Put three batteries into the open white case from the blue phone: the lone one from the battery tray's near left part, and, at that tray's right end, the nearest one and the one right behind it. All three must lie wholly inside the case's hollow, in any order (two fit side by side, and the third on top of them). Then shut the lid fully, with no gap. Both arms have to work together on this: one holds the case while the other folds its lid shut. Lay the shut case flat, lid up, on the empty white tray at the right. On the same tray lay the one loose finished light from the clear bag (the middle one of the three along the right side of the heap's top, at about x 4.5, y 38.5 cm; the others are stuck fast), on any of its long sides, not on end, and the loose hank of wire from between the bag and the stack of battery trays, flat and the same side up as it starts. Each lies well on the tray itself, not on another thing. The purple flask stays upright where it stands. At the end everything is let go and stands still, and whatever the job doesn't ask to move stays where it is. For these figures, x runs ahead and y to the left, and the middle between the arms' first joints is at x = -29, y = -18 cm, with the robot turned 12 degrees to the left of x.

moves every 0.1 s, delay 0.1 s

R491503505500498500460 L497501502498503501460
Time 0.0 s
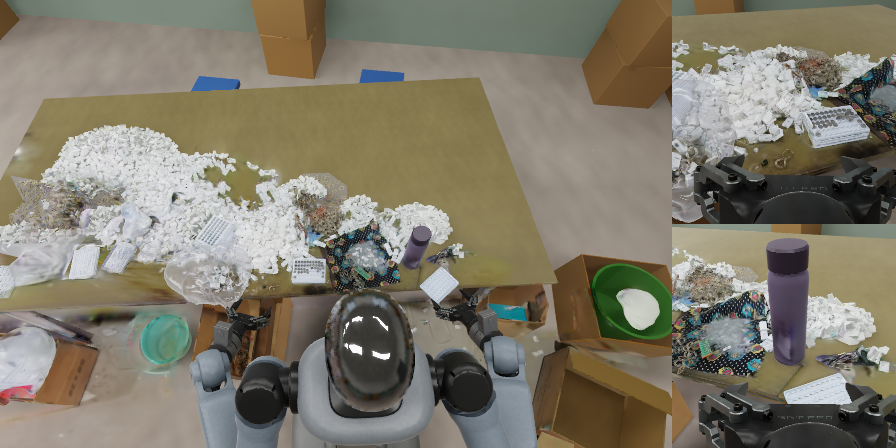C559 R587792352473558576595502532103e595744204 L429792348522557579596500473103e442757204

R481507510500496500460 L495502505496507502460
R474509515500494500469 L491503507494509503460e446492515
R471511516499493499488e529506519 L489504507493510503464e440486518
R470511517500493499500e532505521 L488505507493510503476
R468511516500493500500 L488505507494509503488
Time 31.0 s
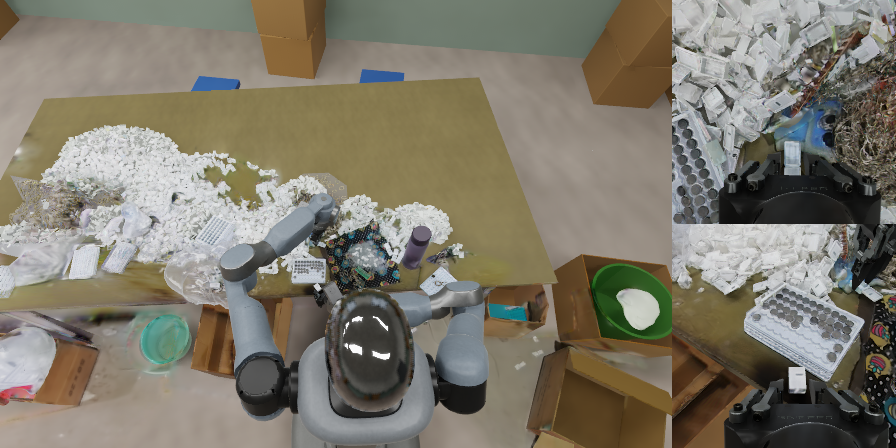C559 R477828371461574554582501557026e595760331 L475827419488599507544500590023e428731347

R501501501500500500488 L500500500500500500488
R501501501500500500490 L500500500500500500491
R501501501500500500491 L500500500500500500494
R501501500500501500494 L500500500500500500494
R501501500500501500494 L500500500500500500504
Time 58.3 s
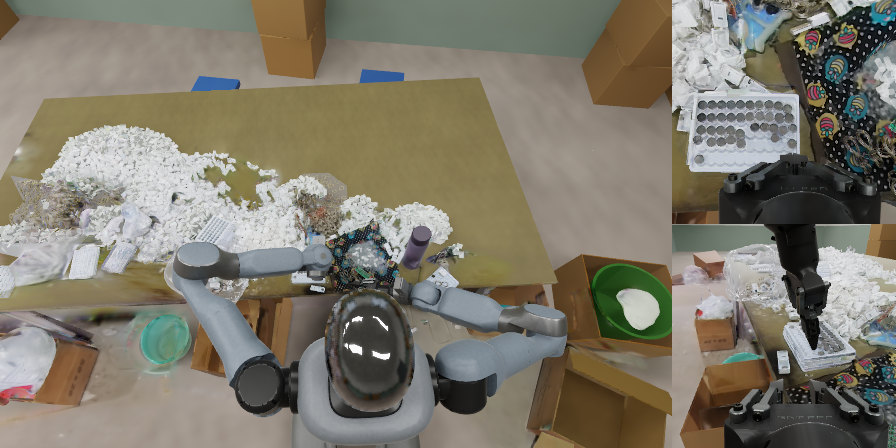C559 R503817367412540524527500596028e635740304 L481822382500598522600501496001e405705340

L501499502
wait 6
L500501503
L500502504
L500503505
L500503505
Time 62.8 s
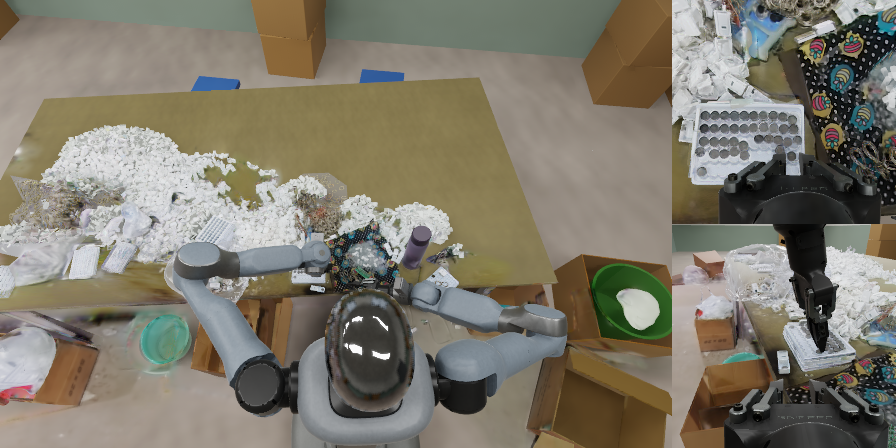C559 R503817367412540524527500596028e635740304 L480823385500598522600500497015e405706340

L500505498
L500505498
L500505499
L500505499
L500505499
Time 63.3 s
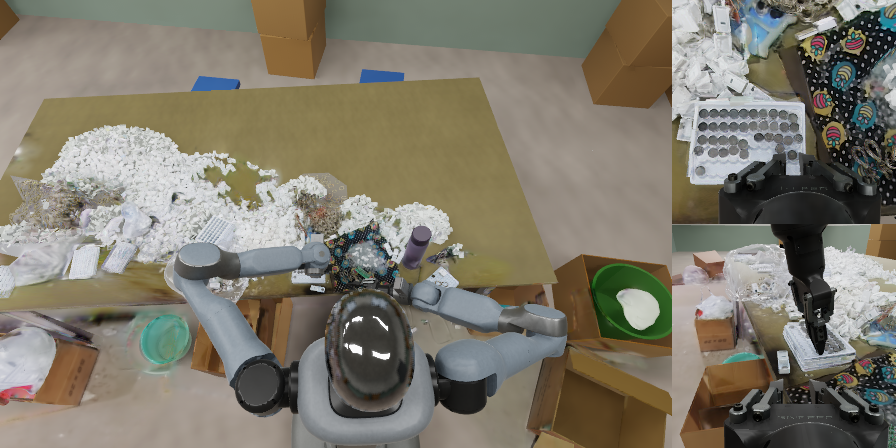C559 R503817367412540524527500596028e635740304 L480824384500598522600500497015e405706340

L500500500
hold
hold
hold
L500501500500500500495
L500501500500500500495
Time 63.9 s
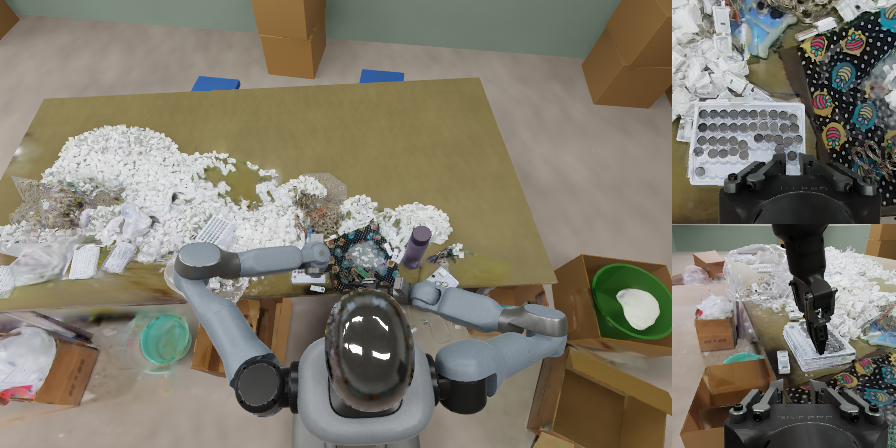C559 R503817367412540524527500596028e635740304 L480824385501598522600500497015e405706340

L500500500500500500495
L500500500500500500495
hold
hold
hold
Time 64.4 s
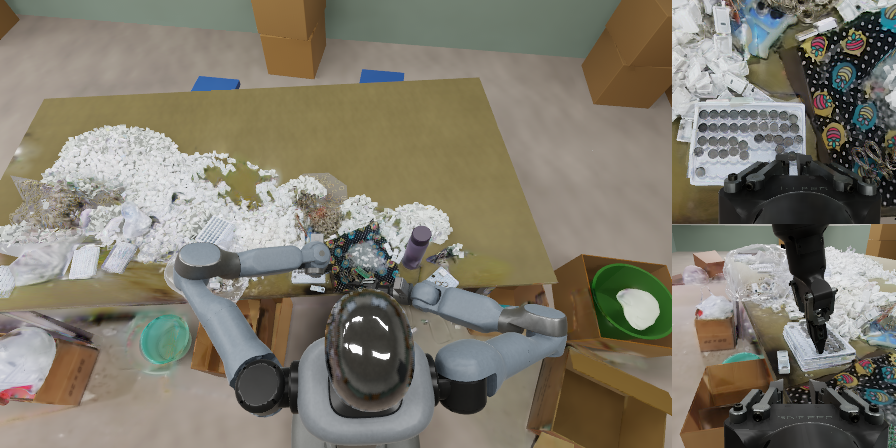C559 R503817367412540524527500596028e635740304 L480824385500598522600500497009e405706340

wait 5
L500495498
L500489497
L498490486
L497495476
L498499480
L498500482
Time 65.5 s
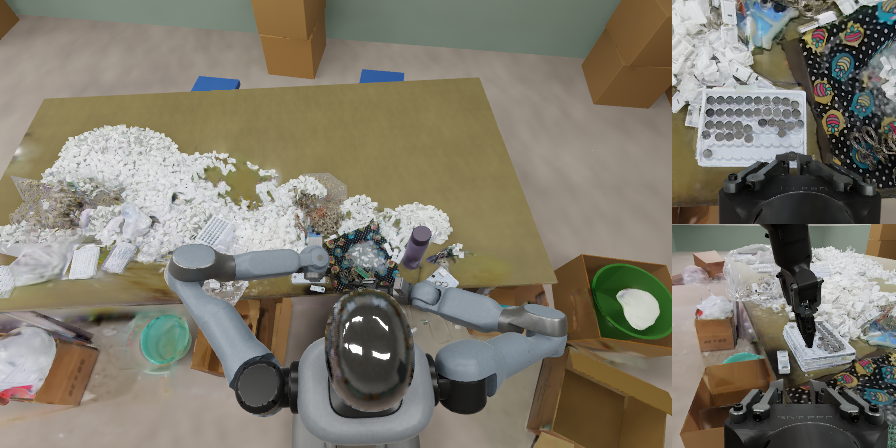C559 R503817367412540524527500596028e635740304 L479821379500598522600500497009e403705338

L496501482
L497502480
L499501487
L499505491
L498508494
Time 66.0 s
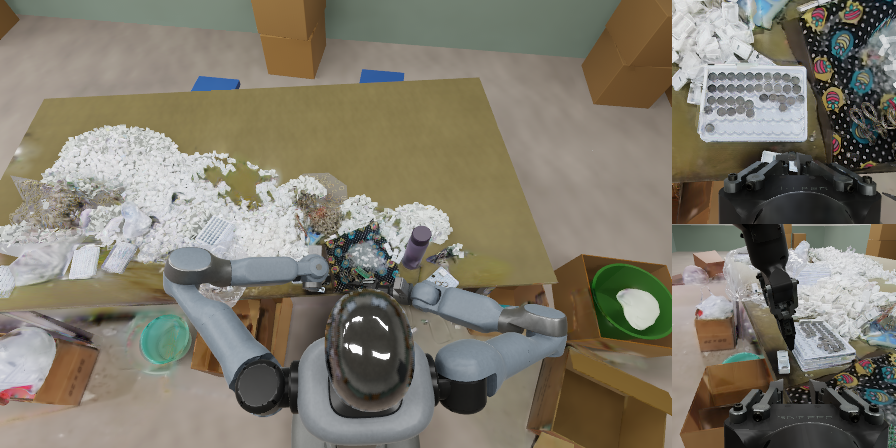C559 R503817367412540524527500596028e635740304 L479821372501598522600500497009e401705336

L498509493
L499507495
L499506495
L499506495
L499506495
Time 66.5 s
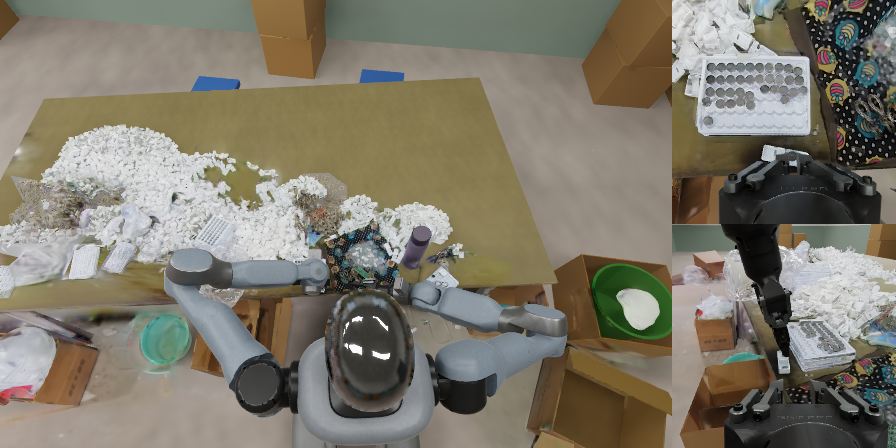C559 R503817367412540524527500596028e635740304 L478825370500598522600500497009e401707336

L499506495
L500504497e502497502
L500502498e502496502
hold
hold
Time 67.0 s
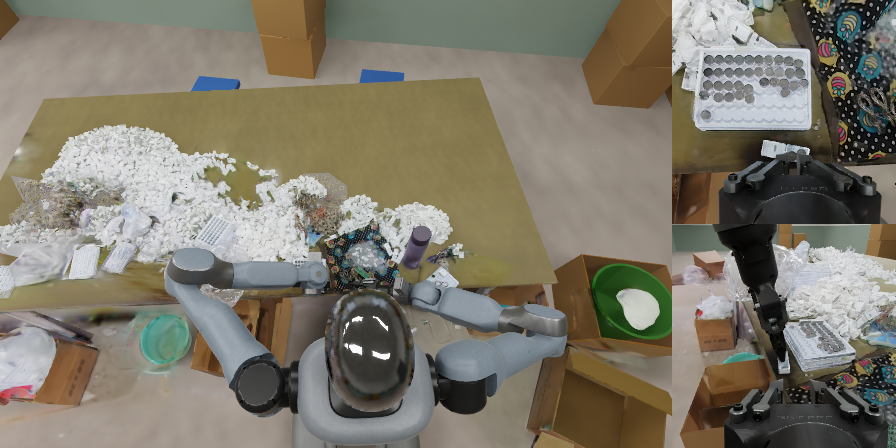C559 R503817367412540524527500596028e635740304 L478826369500598522600500497009e401707336

hold
L499501501
L499502503
L499502503
hold
L500501499499501500507
L500501499499501500507
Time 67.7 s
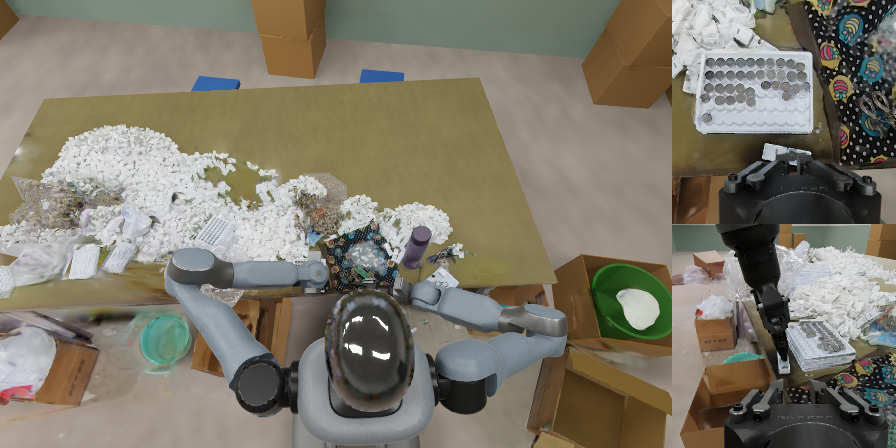C559 R503817367412540524527500596028e635740304 L478827370500598522600500497009e401707336

L500500500500500500505
hold
hold
hold
hold
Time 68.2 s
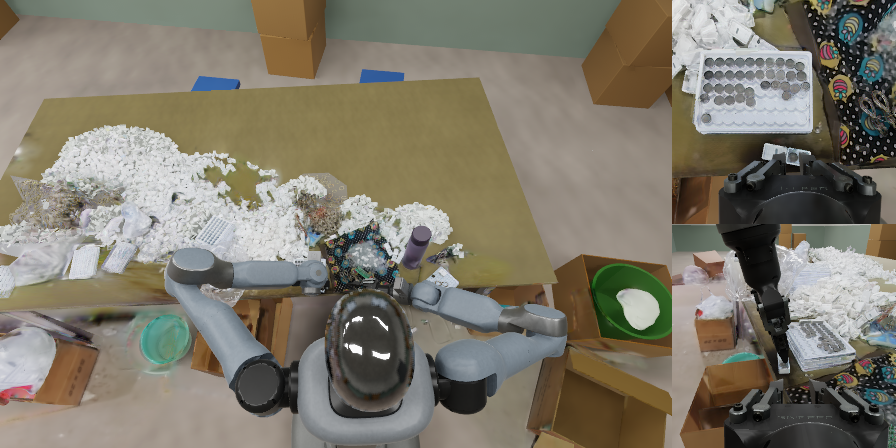C559 R503817367412540524527500596028e635740304 L478827370501598521600500496015e400706336

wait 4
L491488505
L482475510
L473482515
L471494514
L471502511
L482501509
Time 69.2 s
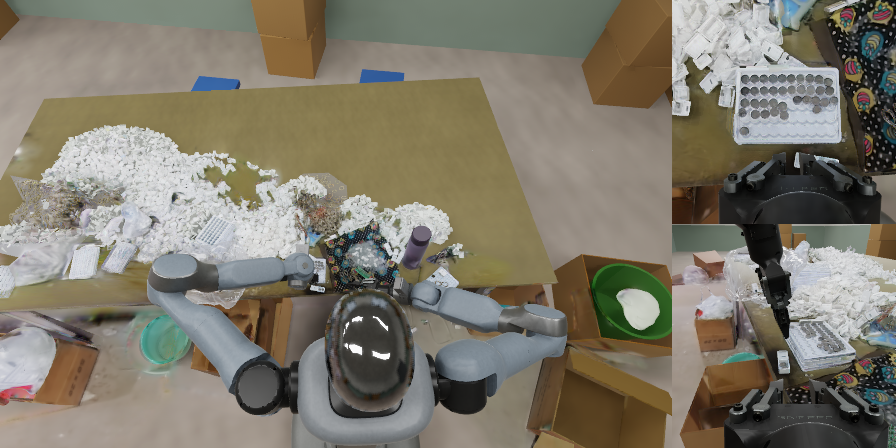C559 R503817367412540524527500596028e635740304 L468821373501598521600500495015e394702330

L486501507500499500495
L485500507500499500495
L484500508501499500495
L487500506501499500495
L489501504500499500495
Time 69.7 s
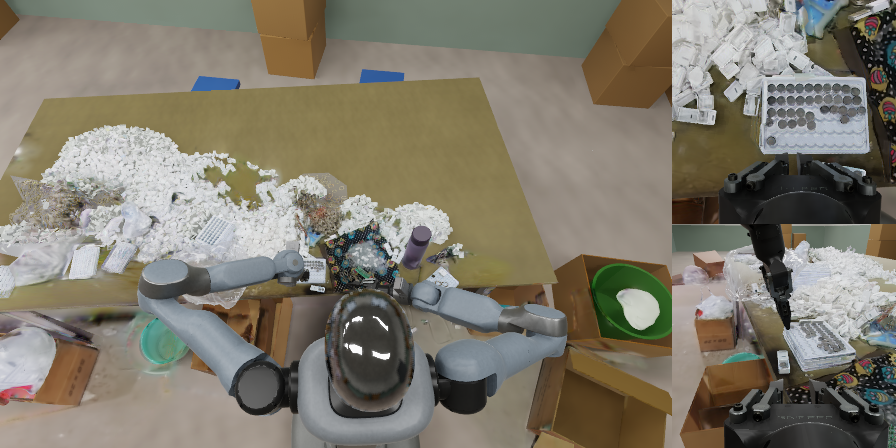C559 R503817367412540524527500596028e635740304 L460821376501598522600500496009e390701325

L492501505
L492500505
L492500504
L493500504
L493500504
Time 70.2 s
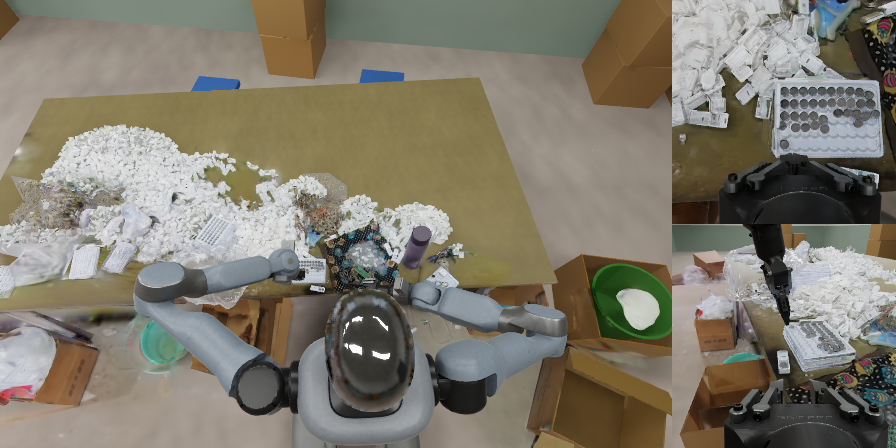C559 R503817367412540524527500596028e635740304 L456822378501598521600500496001e388700323

L494500503
L496500502
L498500502
L499500502
L499500502
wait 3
L500501502
L500502504
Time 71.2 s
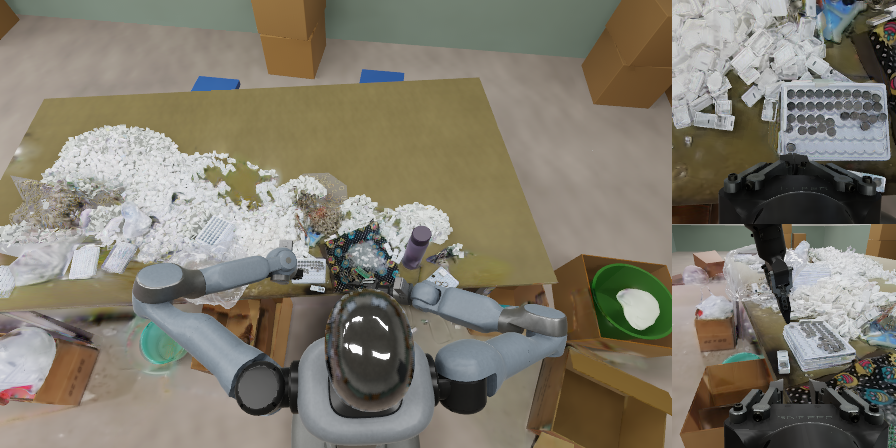C559 R503817367412540524527500596028e635740304 L454822379501598521600500497001e388700322

L500503504
L500504504
L500504502
L500504500
L501504499
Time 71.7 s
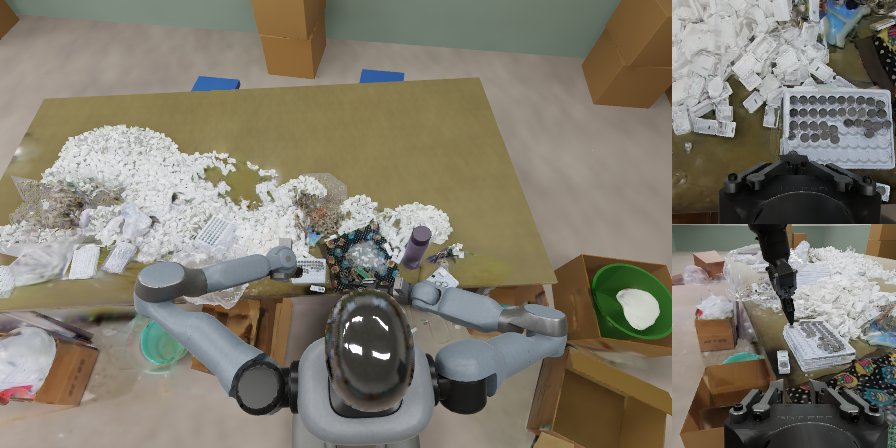C559 R503817367412540524527500596028e635740304 L454823381501598522600500497001e388701323

L501504499
L501504499
L501504499
L500500500
L500500500
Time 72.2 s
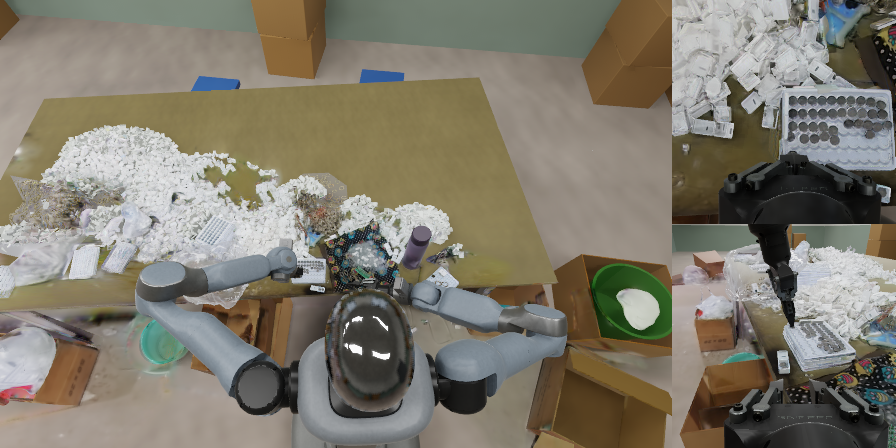C559 R503817367412540524527500596028e635740304 L454824381501598522600500497001e389701323

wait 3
L500501499
L503501499
L505501499
L507501499
L506501498
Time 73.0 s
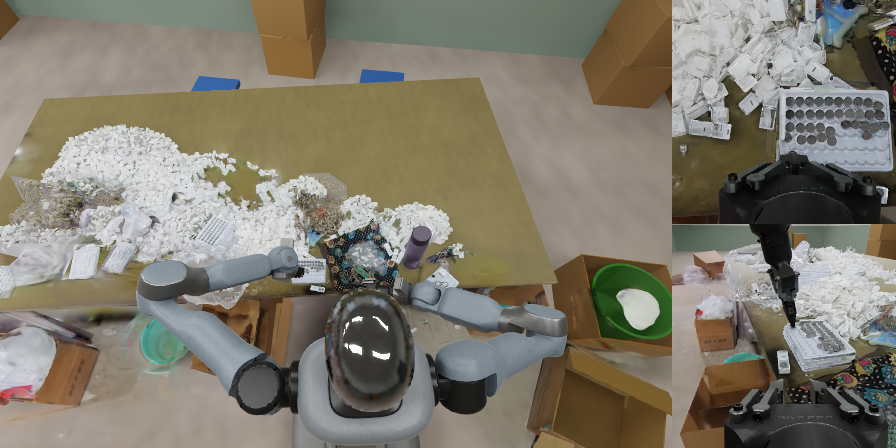C559 R503817367412540524527500596028e635740304 L455824381501598522600500497001e389701324

L504501498
L501498498
L500495497
L499496498500500500515
L500498500501500500515
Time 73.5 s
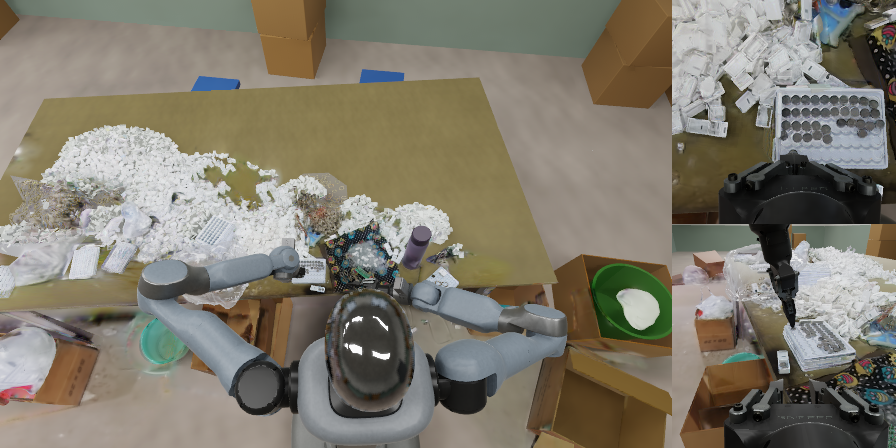C559 R503817367412540524527500596028e635740304 L456823381501598521600500497003e390701325

L500499500501500500510
hold
hold
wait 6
L501501499499500500500
L502503499
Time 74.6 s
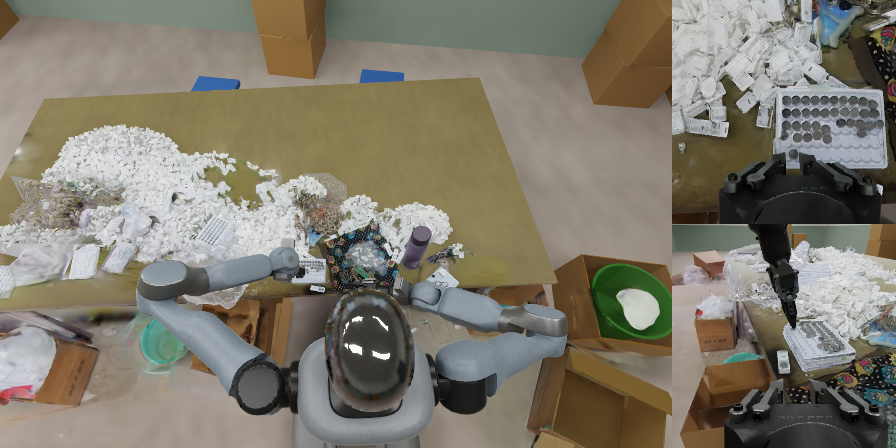C559 R503817367412540524527500596028e635740304 L456823381501597522600500497015e389701324

L502504500
L501504500
L500504500
L500504500
L500504500
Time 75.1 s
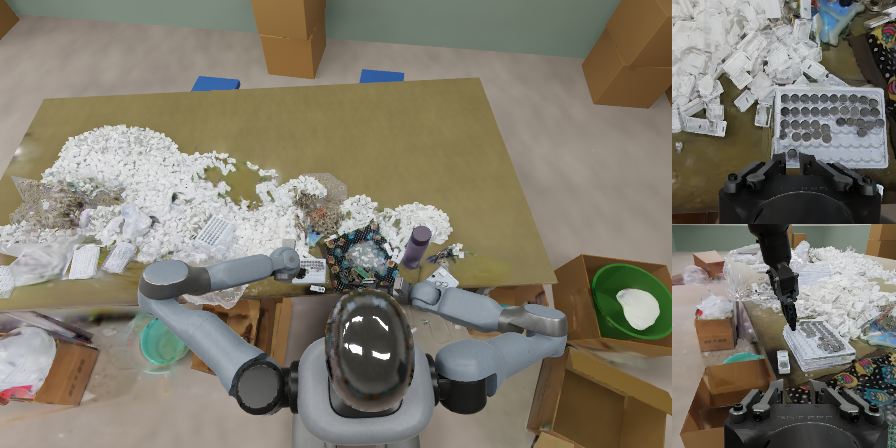C559 R503817367412540524527500596028e635740304 L456824380501598522600500497015e390701325

L500500500
L500500500
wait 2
L500500500500500500495
L500500500500500500495
L500500500500500500494
L500500500500500500495
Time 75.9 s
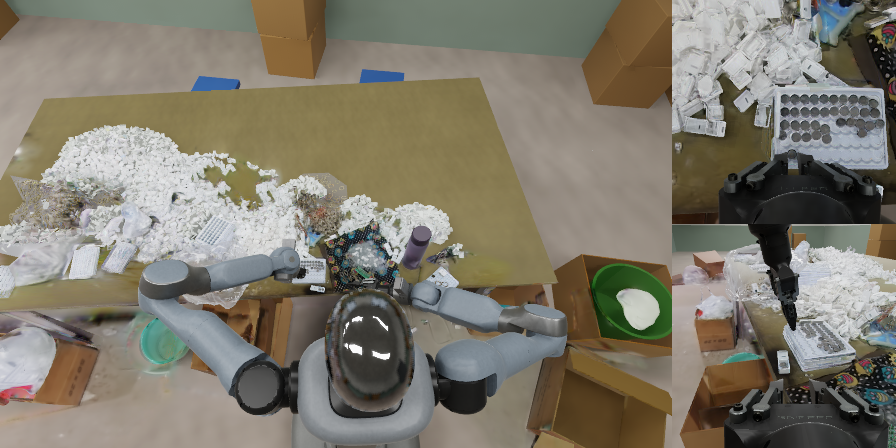C559 R503817367412540524527500596028e635740304 L456824381501598522600500497011e390701325

hold
hold
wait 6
L502494499
L504488498
L517490492
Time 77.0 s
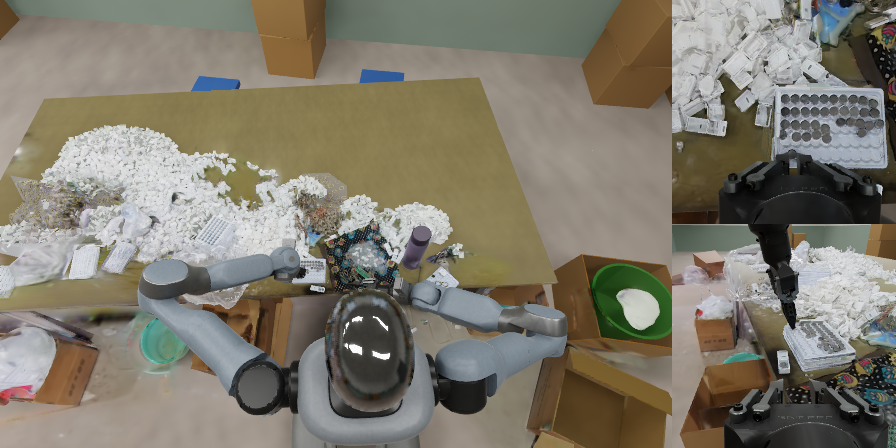C559 R503817367412540524527500596028e635740304 L456823380500598522600500497009e390701325

L528496487
L534500482
L532501481
L520500488
L518500490
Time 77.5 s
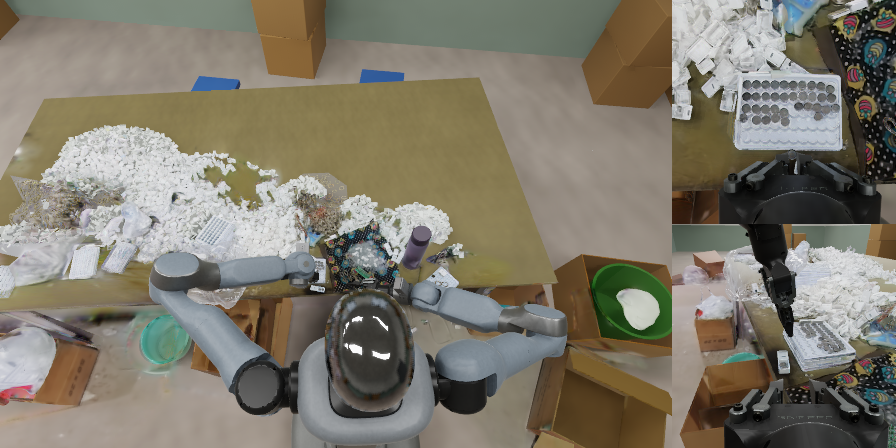C559 R503817367412540524527500596028e635740304 L468821375500598522600501498009e395702331

L518500491
L521500488
L513500492
L508505494
L505508495
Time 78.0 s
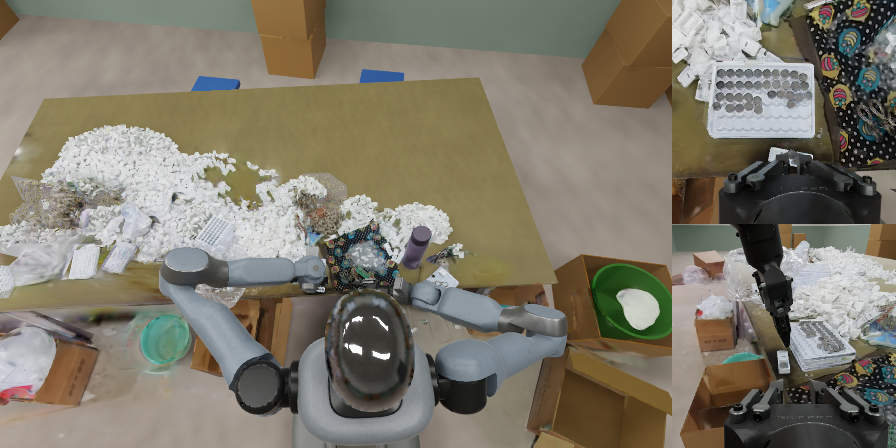C559 R503817367412540524527500596028e635740304 L477821371500598522600500497009e399703335

L504509495
L503507496
L503506497
L503506497
L503506497
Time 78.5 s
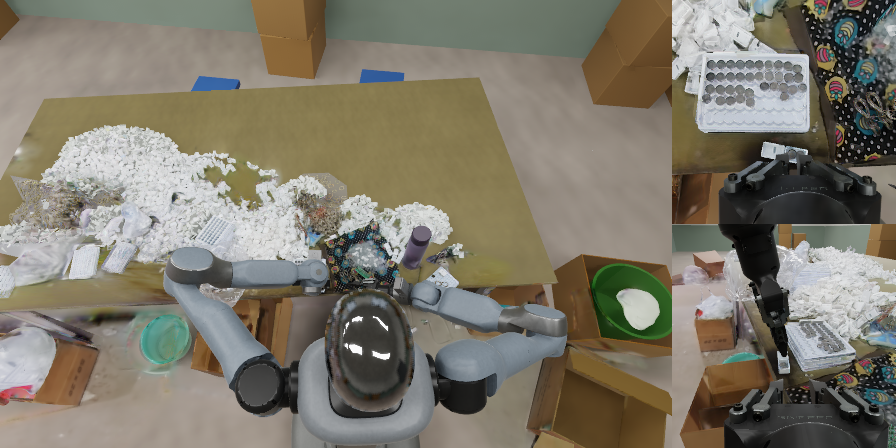C559 R503817367412540524527500596028e635740304 L478824370501598522600500497009e401705336

L503506497
L502505498
L500503499
hold
hold
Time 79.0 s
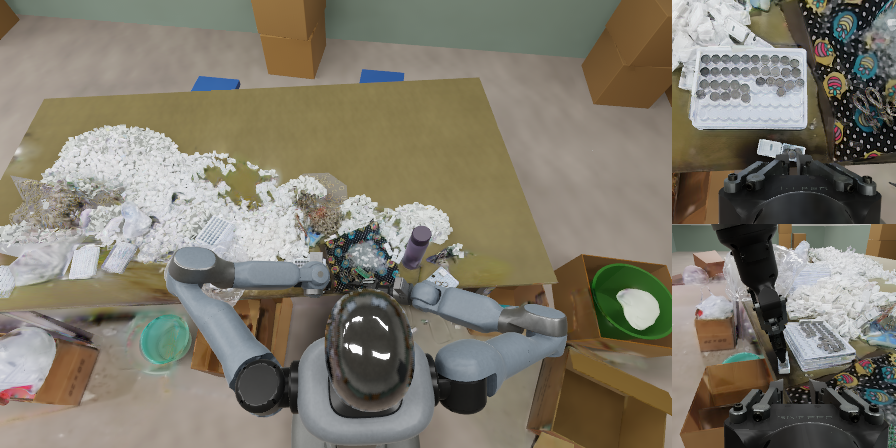C559 R503817367412540524527500596028e635740304 L479826369501598522600500497009e402707337

hold
L501503500
L501505500
L501504500
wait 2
L500500500499500500505
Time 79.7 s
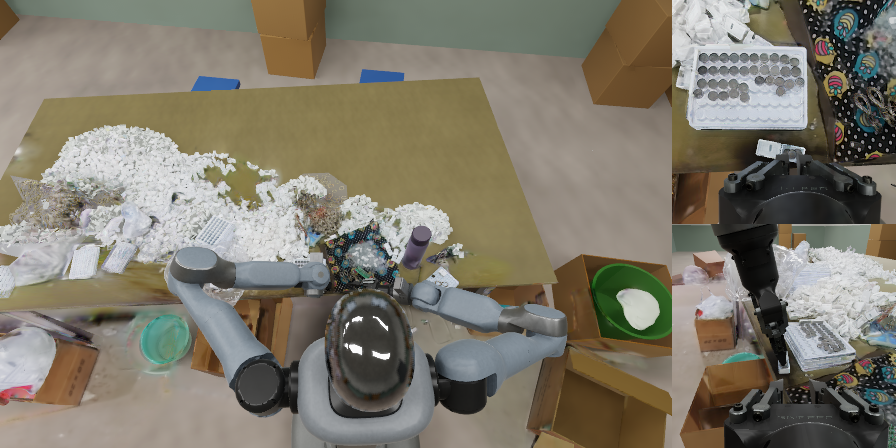C559 R503817367412540524527500596028e635740304 L479827369501598522600500497009e402707337

L500500500499500500505
hold
hold
hold
hold
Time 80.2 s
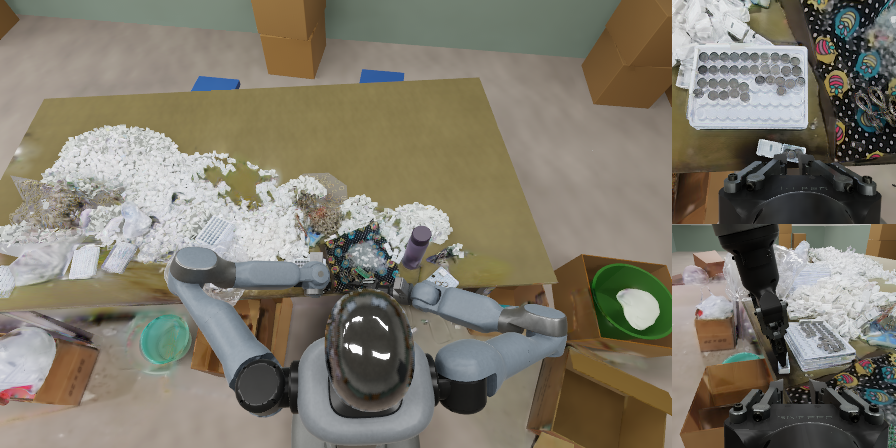C559 R503817367412540524527500596028e635740304 L479827369500598521600500497013e402707337

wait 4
L500489500501501500500
L500479500
L498480501504508500500
L495485501507515499500
L492493497506516499500
L493497497506515499500
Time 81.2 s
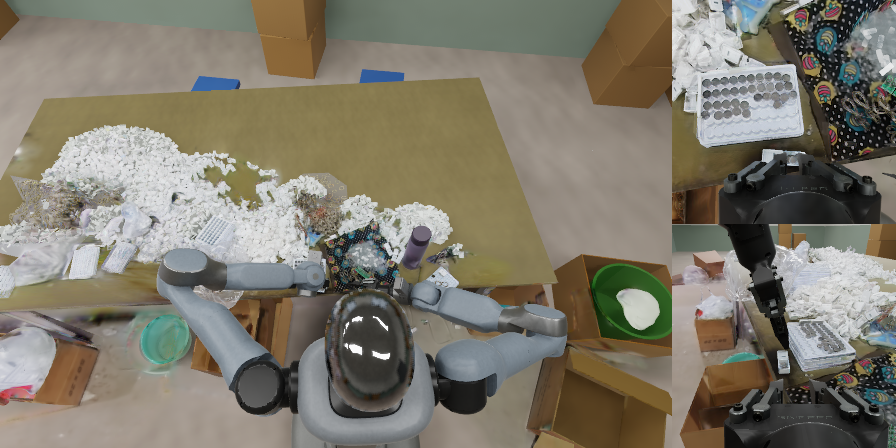C559 R503817367412540524527500596028e635740304 L478819371505596528598500482013e398702333

R498501500 L494499497506515498495
R496502501 L493499497506516497495
R493504501500499500500 L492499498506516497495
R492506501 L492500497506515497500
R491506501500499500500 L493500498506515496500
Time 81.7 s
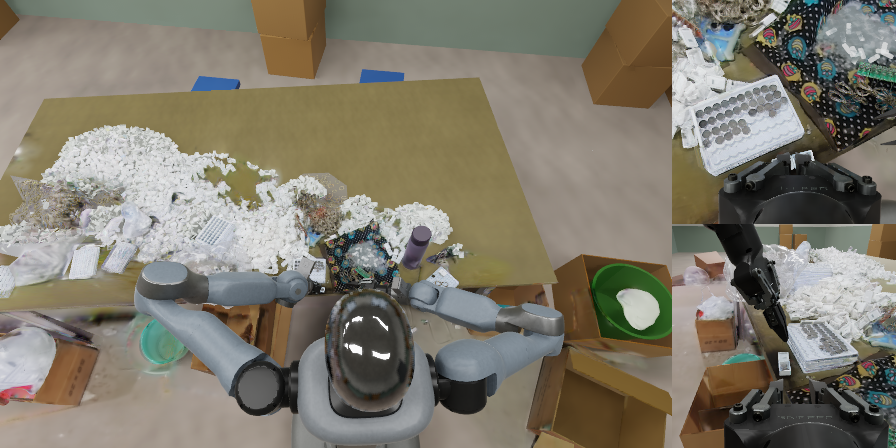C559 R501817367411540524526500597028e634742305 L476818371519591537589501453006e388699323

R491505501501499500500 L493500498505515496500
R491506501501499500500 L492499499505514496500
R491506501 L491499501505514495500
R491506501500499501500 L490500501505515495500
R491506501 L489500503505514495500
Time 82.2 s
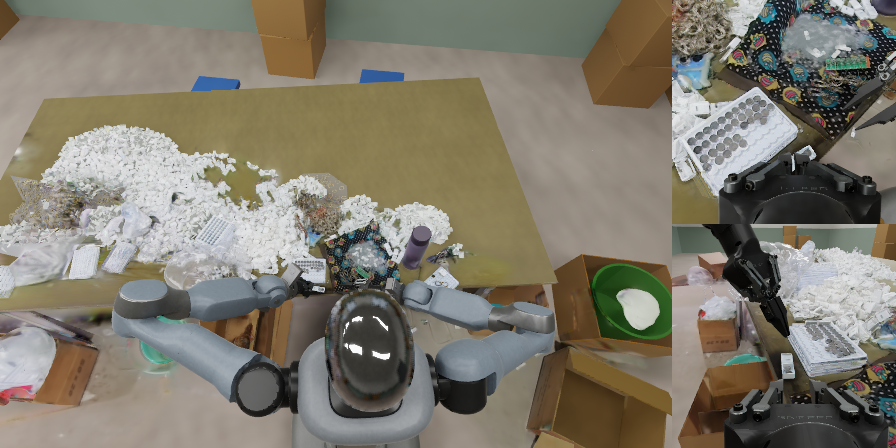C559 R496820367411539523524499597028e630746307 L474817371538584538570500429004e381698310

R492507501 L490500503504514495500
R492506500500499500500 L490500503504514494500
R491507500 L490500504504514494500
R491507500500499500500 L489501503504514494500
R491506501500499501500 L489501504504514494500
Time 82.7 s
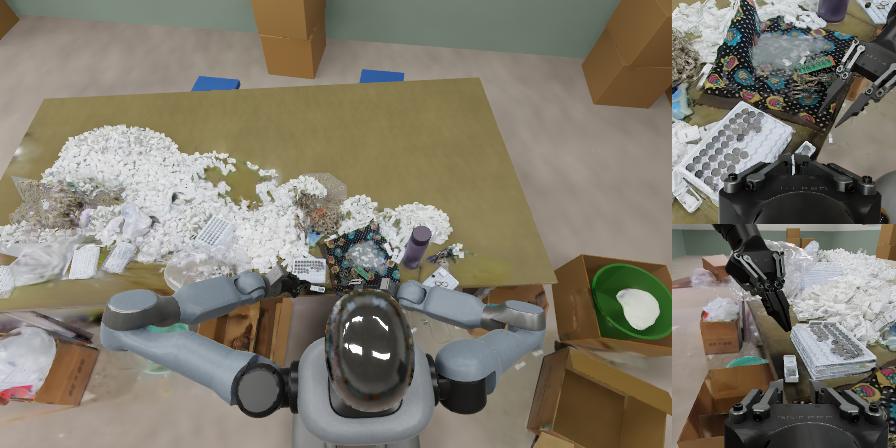C559 R491822368410538521523499597028e627749310 L472816371558575531547500412004e378697304

R492506501 L488504503503514494500
R491507500500499500500 L490508502502515494500
R491507499e492511500 L490510503501515494500
R493505500500499500500e493509498 L492514504501515494500
R495504500 L492518505501514494500
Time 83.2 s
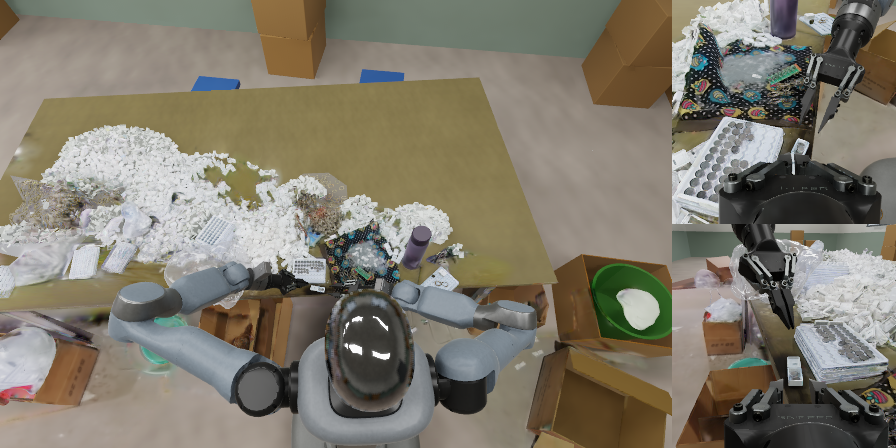C559 R487825368410538520521499598028e623753311 L470816371573566516522500402004e380698309

R498502501 L493515503501508497500e508515513
L493513503501504499500e505512507
L498510500500504498500
L499511500499504498500
L499509500500504498500
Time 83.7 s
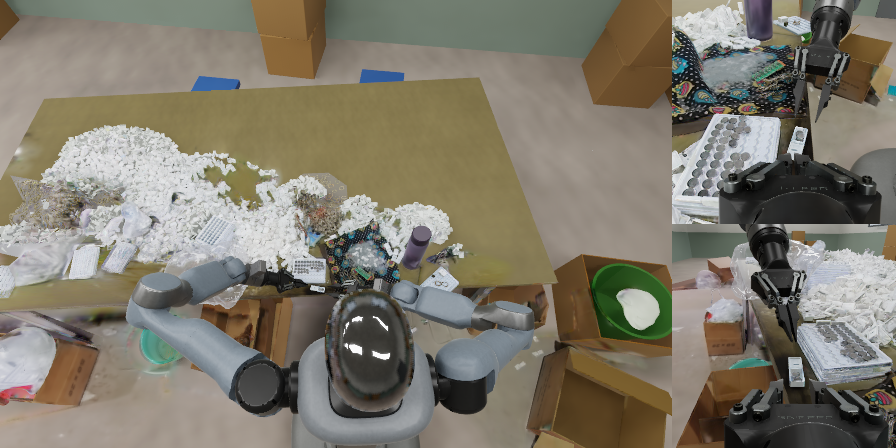C559 R485825368409537520521499598028e622754311 L469823372580560504505500400004e385705318

L498509500500503499500
L498508500500503499500
L499507500500503498500
L499507500500503499500
L498506500
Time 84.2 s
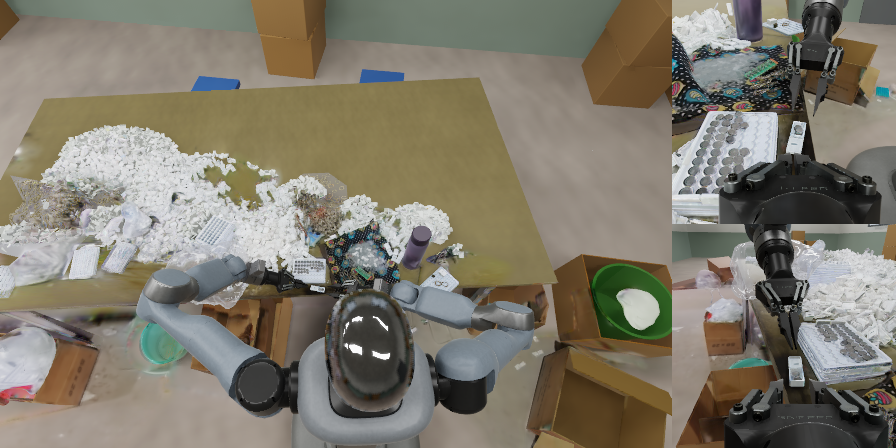C559 R485826368409537520521499598028e622754311 L469826372582558499498501400004e388709322

L499502500
hold
L500501498
L500501498
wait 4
R498502501500499500500
R497504502
R496502502
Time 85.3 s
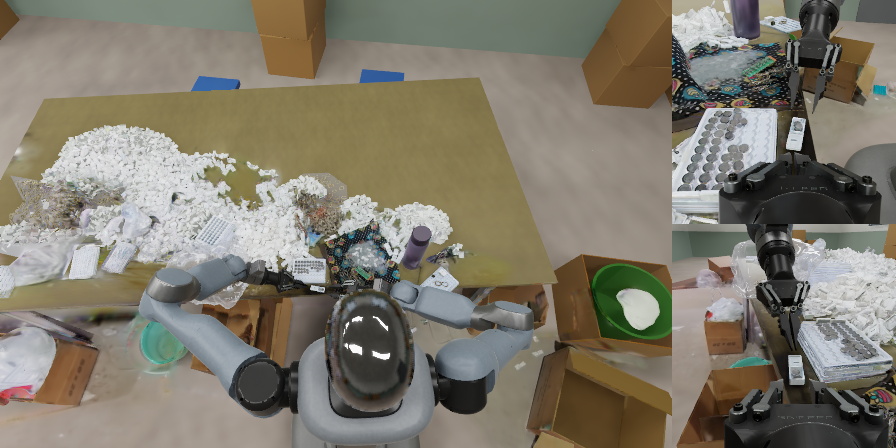C559 R485826368409538519521500598028e622754311 L468827372582558498497501400004e388710323

R496502502500499500500
R495503502
R496503502500498500500
R498502500
R500501501
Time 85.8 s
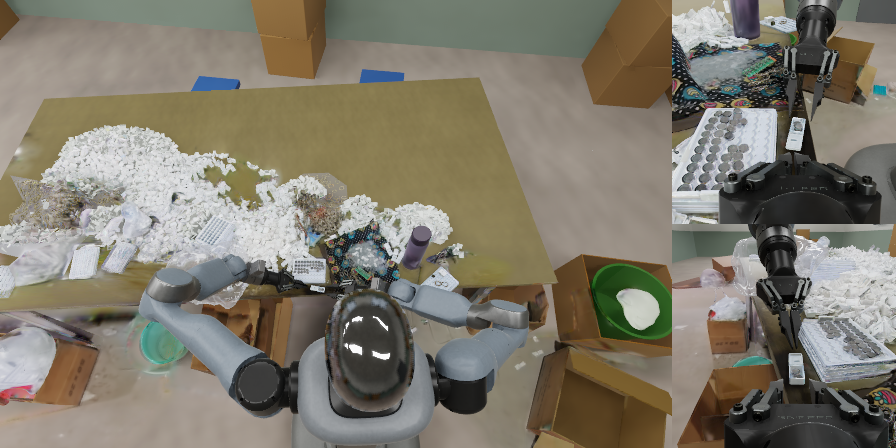C559 R483828369409538518519500598028e619756312 L468827372582558498497501400004e388710323

R499502500
R498503499
R499503499
R499503498
R499504498
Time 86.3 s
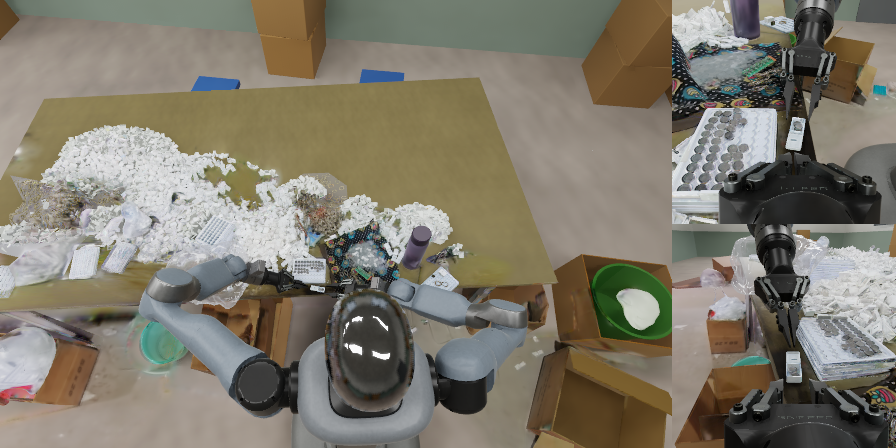C559 R483829369409537518519499598028e619756313 L468827372582558498497501400004e388710323

R500505498
R500500500
hold
hold
hold
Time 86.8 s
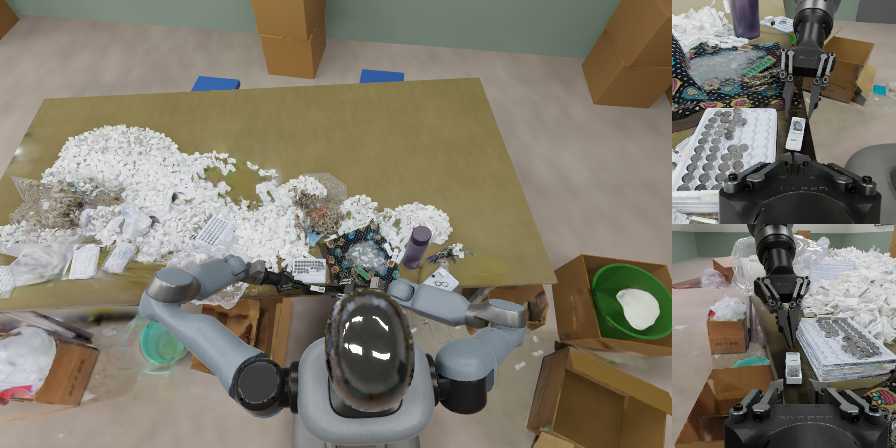C559 R483829370409537517519499598028e618756313 L468827372582558498497501400004e388710323

R500500500500500500494
R500500500500500501494
R500500500500500501488
R500501500500500500488
R500500499500500500489
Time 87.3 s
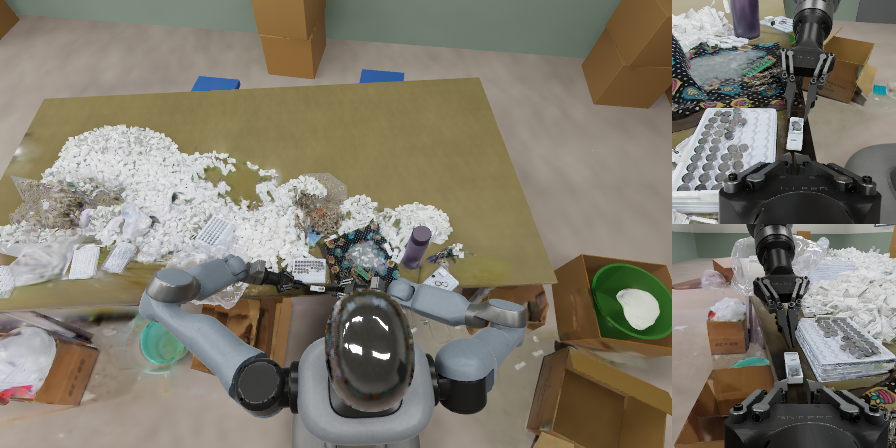C559 R483829370409537517519500598019e618756313 L468827372582558498497501400004e388710323

R500500499500500500492
R500500499500500500494
R500500500500500500494
R500500500500500500504
hold
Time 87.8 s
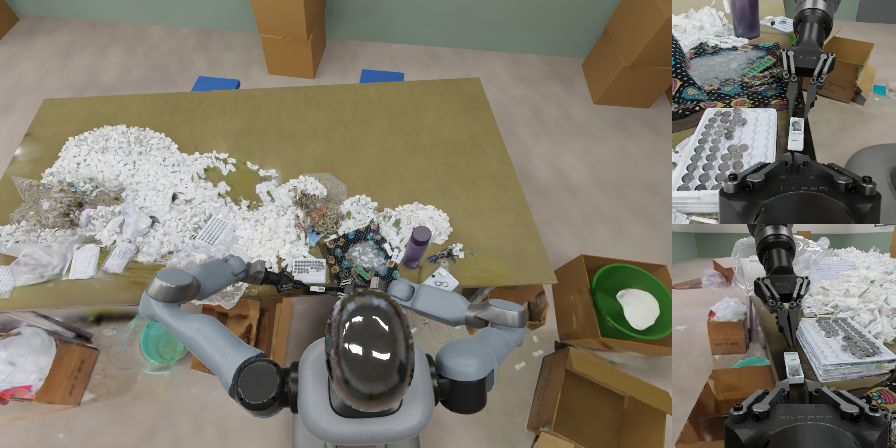C559 R483829370409537517519500598017e619756313 L468827372582558498497501400004e388710322

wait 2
R500489500
R500478500
R499481502 L503500499500498499500
R498490503 L506500498500496499500
R500498502 L509499495499494500500
R500498502 L511496494499492500500
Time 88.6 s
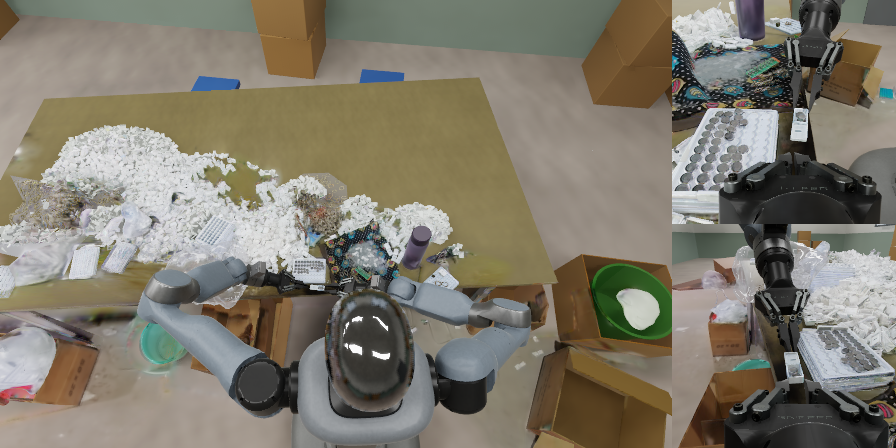C559 R483824369409537517518500598017e620754313 L470827372582557502502501400004e387710321

R500498502 L507489496500496500500
L502485497
L501483502
L502485501
L506486499
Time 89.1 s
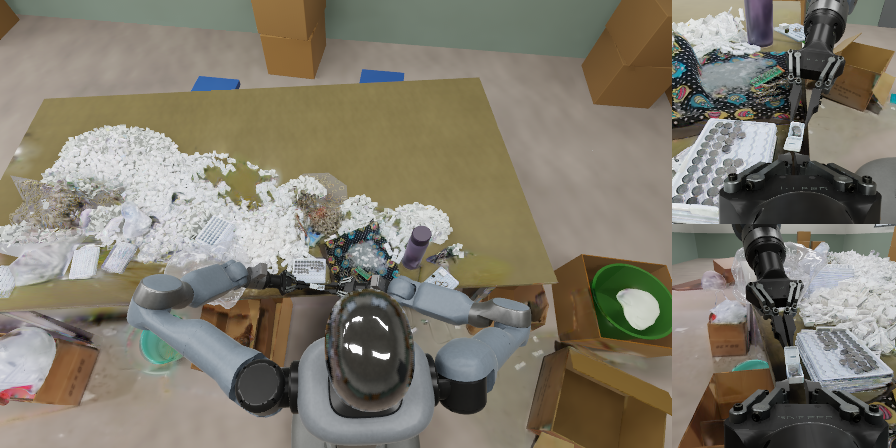C559 R483824369409537517519500598017e620754313 L471822370582557506507500400004e384706317

L509487499
L512490499
L513492499
L513496498
L512498499
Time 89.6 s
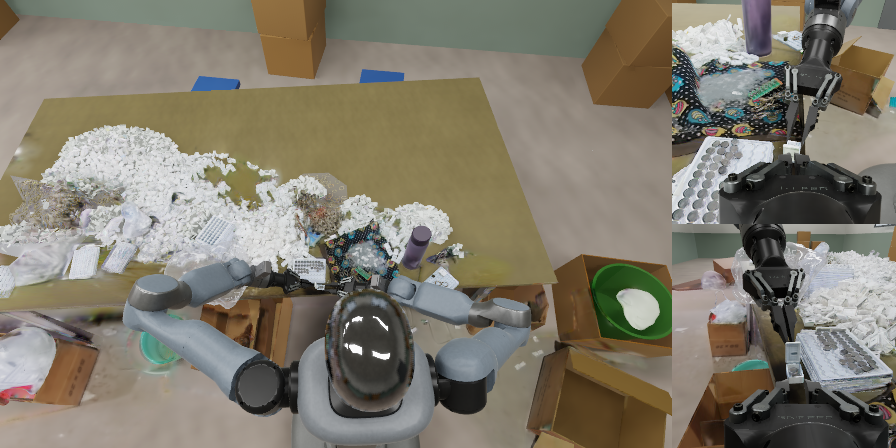C559 R483824369409537517519500598017e620754313 L475818370582558506507500400004e383704316

L510500499
L506500500
L505501500
L506502500
L506503500
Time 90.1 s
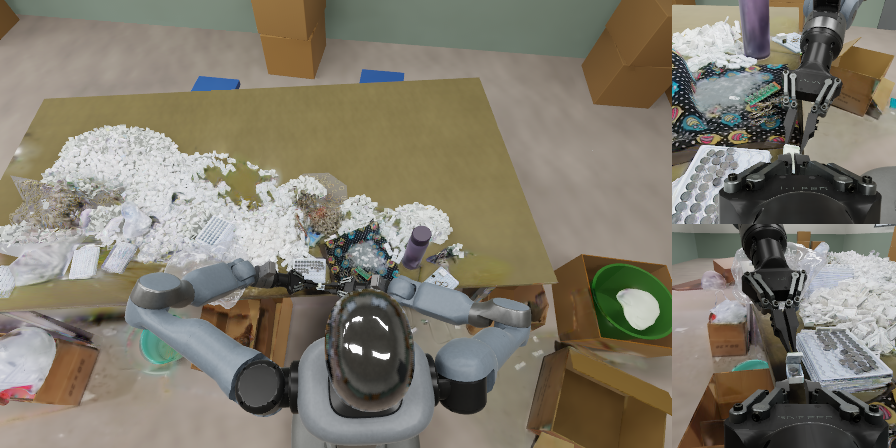C559 R483824369409537517519500598017e620754313 L479818369582557506507500400004e384704317

L506503500
L506503500
L503502501
hold
hold
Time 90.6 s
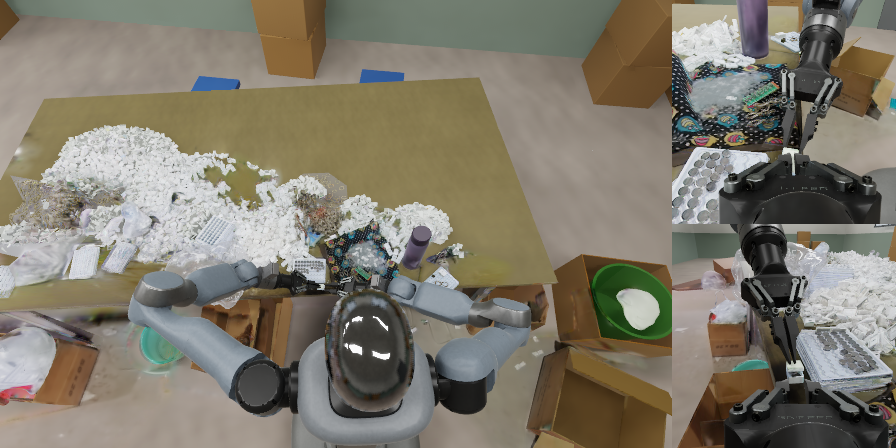C559 R483824369409537517519500598017e620754313 L481819369582557506507500400004e385705319

hold
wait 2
L501501500
L501503500
L501503500
L500502501
